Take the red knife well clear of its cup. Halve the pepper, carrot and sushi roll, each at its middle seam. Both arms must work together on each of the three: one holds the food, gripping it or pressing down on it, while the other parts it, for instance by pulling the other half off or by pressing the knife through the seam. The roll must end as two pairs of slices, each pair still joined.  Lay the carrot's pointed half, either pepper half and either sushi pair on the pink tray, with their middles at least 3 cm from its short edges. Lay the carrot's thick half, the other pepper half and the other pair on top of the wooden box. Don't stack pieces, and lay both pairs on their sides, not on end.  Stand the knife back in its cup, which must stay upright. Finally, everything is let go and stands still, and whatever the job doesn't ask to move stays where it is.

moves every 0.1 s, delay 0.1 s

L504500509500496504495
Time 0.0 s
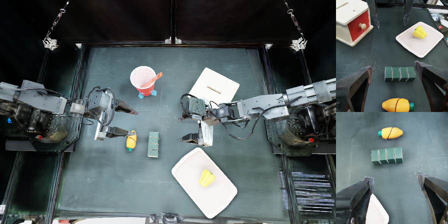C570 R504662294422562495505514599066 L470654297591541490495486401066

L509499517501493509495
L515494525501489514492
L520489529502486517494
L520487530504484518492
L520487531508482520495
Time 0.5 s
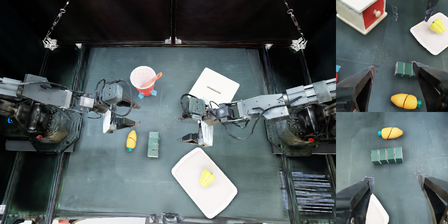C570 R504662294422562495505514599066 L474656307578562505516487402055

L519485530513481519493
L518486526513480518495
L517486525516478516493
L516486525517475515495
L515487525520474513495
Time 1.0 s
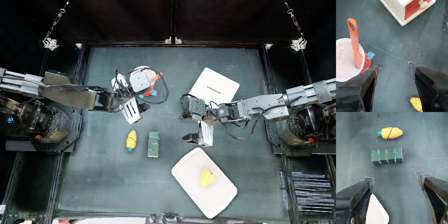C570 R504662294422562495505514599066 L480654321548577542548517414045

L514488525523472511500
L512489524524473508500
L511491523524474506500
L508492519520479503500
L507493515517484501500
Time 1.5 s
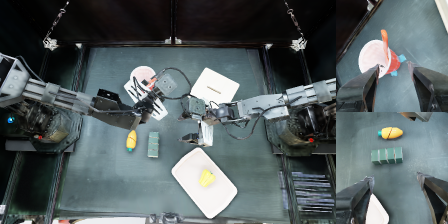C570 R504662294422562495505514599066 L484655332514564576569549447043

L506491507510492499500
L504489502505497497500
L504487500502499496500
L504487499501499496500
L504488499501500496500
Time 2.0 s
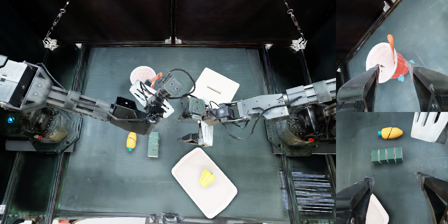C570 R504662294422562495505514599066 L484656335504555583572556460043

L504487499501500496500
L502490499501500497500
L502491499
L501493498
L501495499
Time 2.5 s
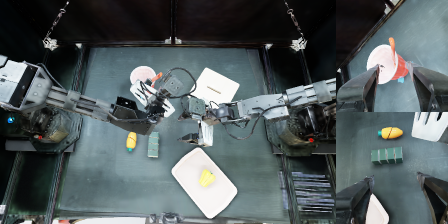C570 R504662294422562495505514599066 L485654335505554584573555460043

L500497500
hold
hold
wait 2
L503507509
L506512519
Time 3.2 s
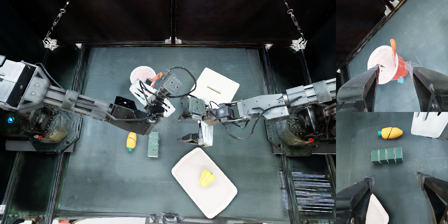C570 R504662294422562495505514599066 L486653335506554584574554460043

L506519529
L504525534
L501526530
L499525524500500503500
L497519515500500503500
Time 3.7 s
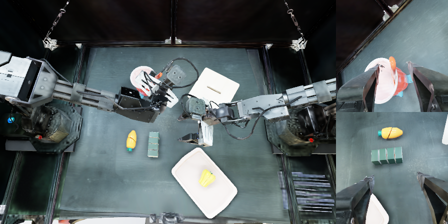C570 R504662294422562495505514599066 L489658346508554584575552460043

L496515508500500503500
L495512504500499504500
L495512503500499504500
L495512503500499504460
L496512502500500504460
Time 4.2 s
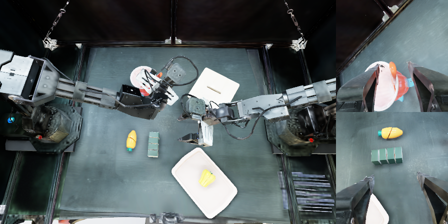C570 R504662294422562495505514599066 L489659347508554584575552459028

L496509502500499503472
L497506502500500502492
L498507500
L498506500
L498506499
R507503490497500495500 L500497498
R515506479495499490500 L502487497
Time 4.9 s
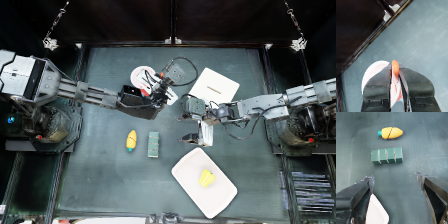C570 R505663294423564495506514599066 L488660348507553584574554460004

R524508464492500486500 L506471495
R529504452490502485500 L511455494
R530503449492504484500 L513442493
R530502451495505484500 L515435491500500496497
R528502455499506486500 L515432489499500496497
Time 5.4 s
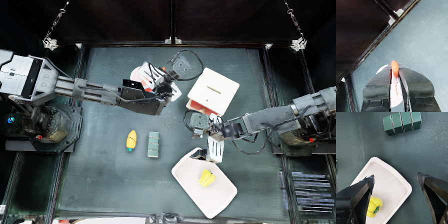C570 R518668277442581490518525595066 L492645347503554584572557461004

R527501457501508487500 L515432489499500496497
R525502459505509490500 L514440478500499494497
R524505461508511491500 L514449465501498493497
R522504463511512496500 L513468450501499497497
R521505465512513499500 L511481442501500501497
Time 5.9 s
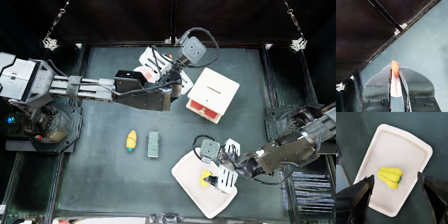C570 R530671260456590505540515590066 L497623337503554584576554463004

R519507468515514503500 L509489439501501502497
R517507471516515506500 L508492439501501502497
R513509476517516511500 L508493443500502500497
R509510481517516515500 L507492448
R503509489515514515500 L505491459498502497497
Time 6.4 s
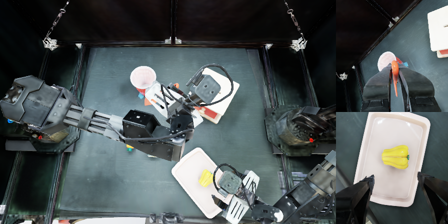C570 R537676249454582534560501580066 L500622313502553585573557463004

R499508495513511513500 L504491468498502496497
R497503498508506508500 L502492483499501497497
R497499499504502504500 L501494492
R498495497 L501494497
R498495498 L501495498
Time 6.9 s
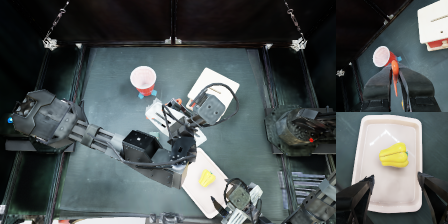C570 R538680247451571551570497572066 L501621304503554584574556462004

R499495497 L501495498
R498495497 L501495499
R499496498 L501495499
R500498498 L500497498
R500498499 L500498498
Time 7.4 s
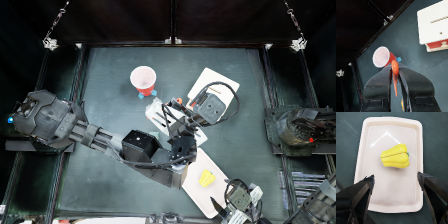C570 R537679247450570551570498572066 L502619304504554584574555461004

hold
hold
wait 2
R499503502499499501500 L498501511501500501497
R497508506500498500500 L497502522502499503497
R497512510500497500500 L494502545501498502497
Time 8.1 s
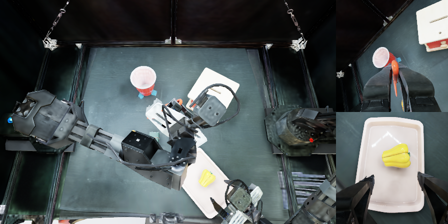C570 R537679246448570549569500573066 L502621304505553585573557461004

R497513513 L490499567501497500497
R496514514501498499500 L489499580500497497497
R495513514 L488502582499498495497
R495514513 L486519571498500497497
R494515513 L483533560497501499497
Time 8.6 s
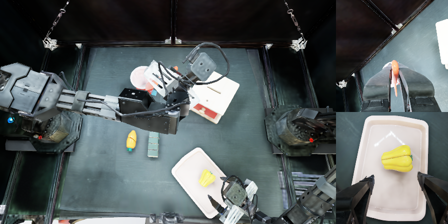C570 R535683249446570547566501575066 L499623335505552585575555462004

R495515513 L482554539
R494514513 L481567521
R495514513 L482567510
R495514513 L482561508
R497510511 L485547508
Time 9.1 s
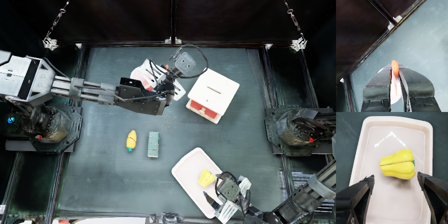C570 R532687252446570547566501575066 L492648345507554584574553460004

R500508509 L486539509
R502506508 L488532508
R503506508 L490529506
R502505507 L492521504500499503497
R502505507 L492518503499498503497
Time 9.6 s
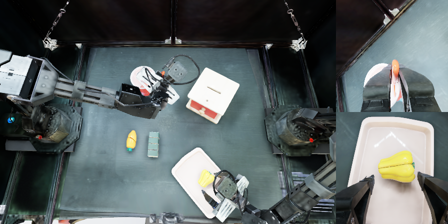C570 R532688253446570547566500575066 L490657347508554584575553459004

R501504505 L493513503499498503497
R501503503 L494512503499498503497
R501501502 L494511502499499502539
L494511502499498502539
L495509503500498502528
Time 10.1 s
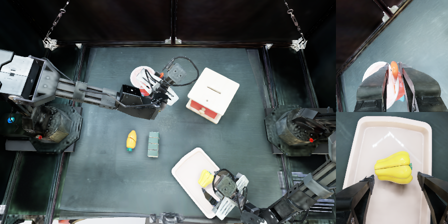C570 R532689254447570548566499575066 L489660347507555583574553459033

L497503503500499501509
L497501501
hold
hold
hold
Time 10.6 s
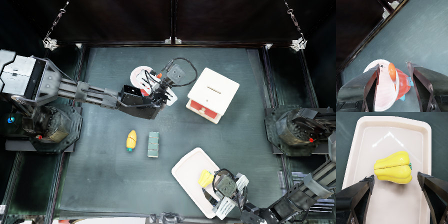C570 R532689254447570548566499575066 L488661348506555584574554460041

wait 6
R500500500500500500460
R500500500500500500460
R500501500500500500460
R500500500500500500460
R500500500500500500460
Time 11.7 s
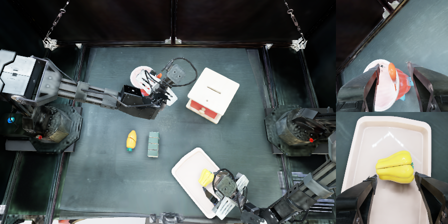C570 R532689254447570548566499575057 L488661348506555584574554460041

R499493499 L500492489
R500486500 L498485478
R499476499499498500490 L502480465497507497505
R498468497497497501490 L508477456494514494505
R499464500495490500490 L518482447490524491509
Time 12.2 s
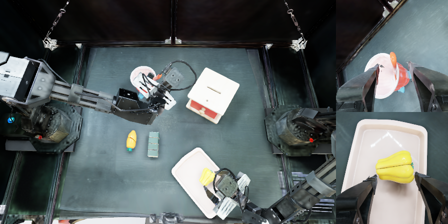C570 R532684254447570548565497576057 L488655338512557581573551454045

R501465505494484498490 L524490440487531489507
R502468509495480497490 L533497433485535489509
R503472512496478497490 L537499430485535489506
R506476513498478498490 L539502429486533490509
R506479514498477499490 L540503429486532490506
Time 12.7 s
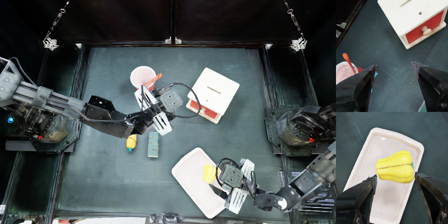C570 R534671259440575527539498592057 L501653311555566551547527416059

R506480516499478501490 L540504429488529491506
R506480517499479502490 L541504428488528491500
R506480516499482504490 L542506428490525492500
R506481514499485505490 L542503429491523492500
R505484511499489505490 L534502441493518493500
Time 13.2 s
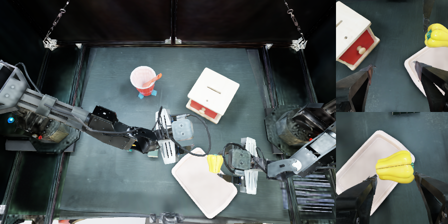C570 R537663268433573508510498599057 L517654282577563514512507401064

R504487508499492505490 L527500452494514494500
R502493503499495503490 L517500471496508496500
R500497500 L510499485498504498500
R499500498 L507500492
R499500497 L505501493
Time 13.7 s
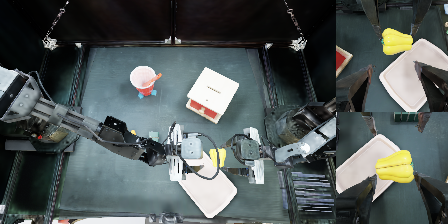C570 R538659270429570503503499600057 L523654271580560502501503400064

R499500497 L505500493
R499500497 L505499493
R499500497 L504500495
R499500498 L502500496
L501499498
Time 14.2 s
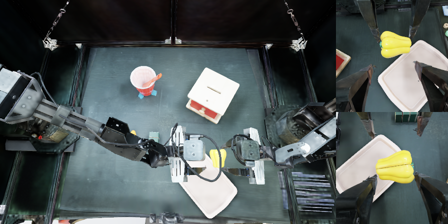C570 R538659270429571503503499600057 L524654270581559501500502400064

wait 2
R499499499
hold
L505501498500499500500
L510500496500498500500
L511501495
L512501496500497500500
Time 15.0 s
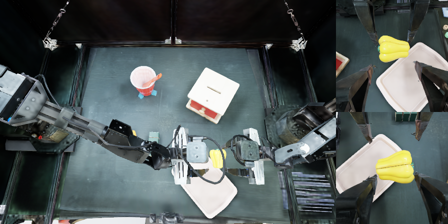C570 R538660270429571503503499600057 L527655268581559502501502400064

L512504498
L512506500
L512508501
L512507503
L512507503
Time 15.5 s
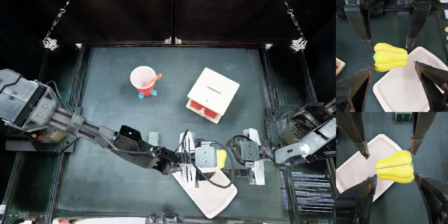C570 R538660270429571502502499600057 L532657267581559503502502400065

L511506503
L507504503
L503501501
L501499502
hold
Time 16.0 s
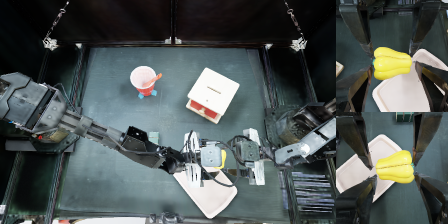C570 R538660269429571502502499600057 L535659268581559503503502400065

L501499501500500500460
L501499501500500500460
L500500500500500500460
L500498499500500500460
L501498500500500500460
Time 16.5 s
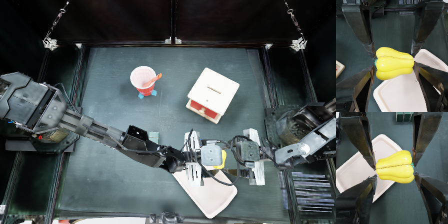C570 R538660269429571502502499600057 L535659268580559504503502400057

R509499500 L492500500
R518499501 L484499499
R526495519501505495490 L470505498503498508490
R530493535502509490490 L460509496506496516490
R522491554500518484490 L460513498507493524490
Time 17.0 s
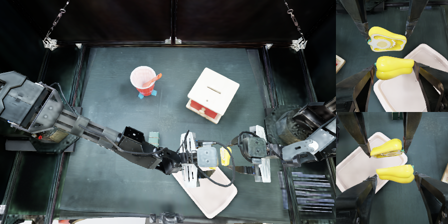C570 R544656275432573506507498600057 L528662267575565508504507400057

R513489564498526481490 L463517499505492529490
R504488567494531479490 L471521500501494532490
R501489562492531479490 L475530500498496535490
R498494558488529478490 L480534500494499535490
R497498554484526477490 L483535502492501535490
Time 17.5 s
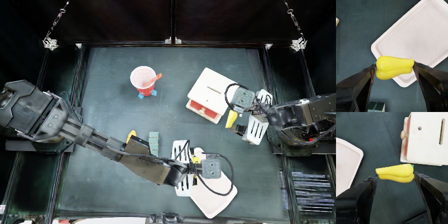C570 R547651304465591523548496588056 L515671265537592513503513401057

R496507543481520477490 L488536504491502531490
R496515532479515478490 L492536504490502526490
R497523514485508485490 L496531503493501515490
R498526502491503493490 L497526502496499507490
R498523494496499499490 L498519501
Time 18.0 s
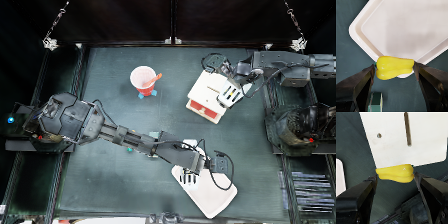C570 R546657319495600506566499575056 L513686266505600502498502400057

R500521494 L498516502
R502514495 L496511503
R502508495 L495508504
R503505495 L494504503
R503505495 L493504503
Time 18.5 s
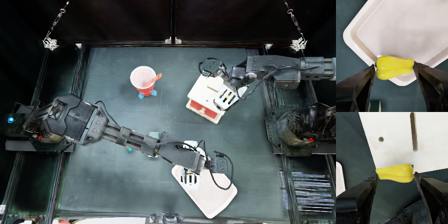C570 R545661319494600506566500576056 L513689265507600501498501400057

R503505495499499499514 L494504504500500502514
R503505495499499499510 L495503503500500502509
R503505495499499498509 L496501502500500502507
R501503495 L497500502
R501502496 L499499502
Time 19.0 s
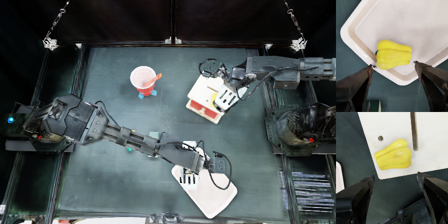C570 R546662319495600505565500576065 L512690265504600501498501400064

R501500497 L500499502
R501501498
hold
hold
hold
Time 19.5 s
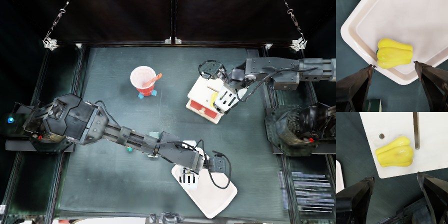C570 R546662318495600505565500576065 L512690266504600501498501400064

hold
R500487500 L500489500
R501474500 L500477500
R498465500505498507500 L500466500501496498500
R495464500509495513500 L501456498501492495500
R490472500516490521500 L492459499504482495500
R487482500521486525500 L482466499506475495500
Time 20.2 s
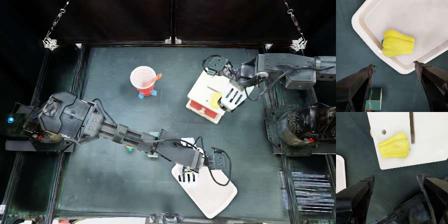C570 R546652317485598513560499580065 L510681268503600505510505401064

R483489498523482528500 L470477499509472496500
R481494497523480528500 L463484500510472497500
R477497497521478528500 L459490502511473497500
R475501496520476526500 L457492504512473497500
R472504494517475523496 L456495505512474495495
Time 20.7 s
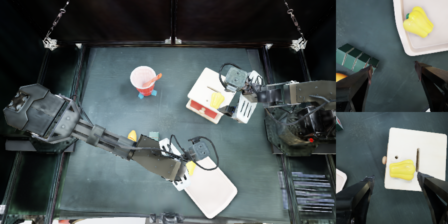C570 R538650316440574531536489593065 L495675269502597522555518418064

R470506492514474520500 L456498506513475494495
R469509491509474515500 L456500506514476492500
R470512492506475511500 L455502507515477492500
R470515493501475506500 L456504508515480490500
R469516491498474503500 L456506509516481489500
